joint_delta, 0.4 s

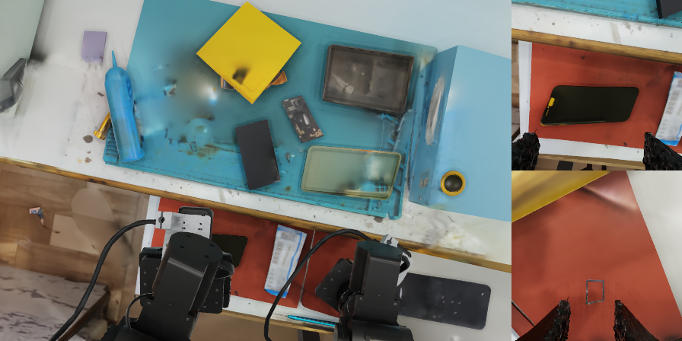R joints 5 99 62 -53 0 30, 293 -127 35, 1 0 -100, -44 -90 0, 31. L joints -9 91 79 -70 -3 -17, 310 109 146, 15 2 -99, 13 -99 0, 68. Camera 531 34 831, -13 2 -99, 20 -98 -5

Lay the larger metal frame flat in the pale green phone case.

R500501503486499498499 L499498496502496500501
